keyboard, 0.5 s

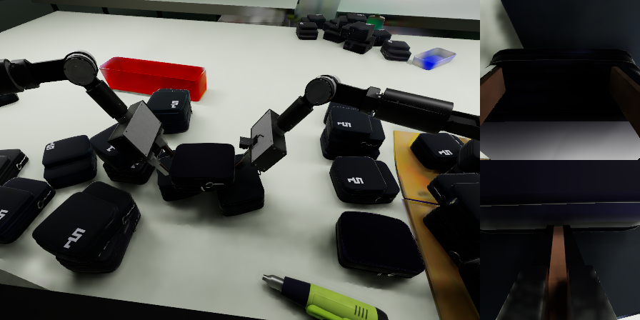R -1 493 437, -57 82 3, 4 0 100, 0. L -205 483 439, 40 92 -2, 3 1 100, 61. Base. Head 6 47. Camera 612, 0 73 68, 100 0 0

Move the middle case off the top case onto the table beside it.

R> f1 L> d2 r1 s1 x1 B 0 0 0.2
